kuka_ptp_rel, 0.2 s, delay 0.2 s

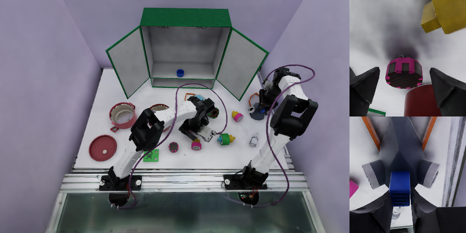R joints -22 121 103 -64 -1 -12, 374 -461 69, 10 -4 -99, -19 -98 2, 24. L joints -54 131 110 -68 2 76, 282 -37 34, -2 -4 -100, -77 64 0, 80. Camera -107 37 850, 49 0 -87, -1 -100 0

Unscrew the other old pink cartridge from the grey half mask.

R: GRIP(0.0)
L: PTP_REL {A1 0.10, A2 -0.08, A3 5.73, A4 -5.79, A5 0.03, A6 0.11}
L: GRIP(81.2)
